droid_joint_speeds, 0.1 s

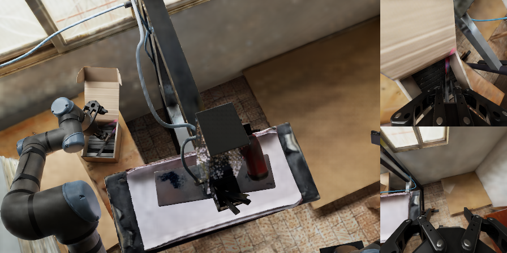R joints -73 -54 -112 -78 81 15, 376 -540 563, 47 -3 -88, -1 -100 2, 88. L joints -83 -135 -86 -57 76 46, 673 360 76, -12 -26 -96, -60 -75 28, 24. Camera 145 83 1587, 32 -6 -95, -18 -98 0

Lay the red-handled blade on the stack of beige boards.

[0.00, 0.00, 0.00, 0.00, 0.00, 0.00, 0.00, -0.01, -0.05, -0.02, 0.07, 0.00, -0.01, 0.73]
